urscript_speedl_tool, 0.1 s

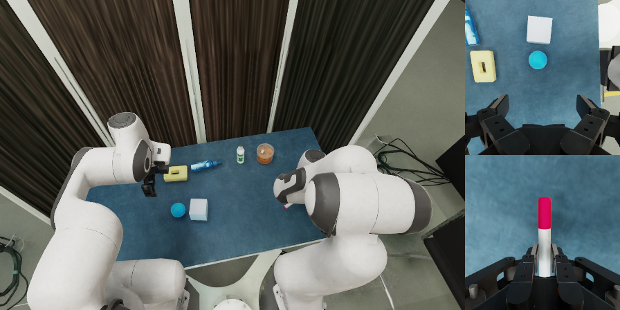R 269 1075 497, 0 100 0, 58 0 -82, 15. L -276 842 448, 1 100 -2, 5 -2 -100, 85. Camera 1143, -1 83 56, 100 1 0

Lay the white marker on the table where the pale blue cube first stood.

speedl(in_tool([-0.105, -0.025, -0.009, 0.00, 0.00, 0.00]), a=5) # right
rq_move(254) # right
speedl(in_tool([0.000, 0.000, 0.000, 0.00, 0.00, 0.00]), a=5) # left
rq_move(0) # left
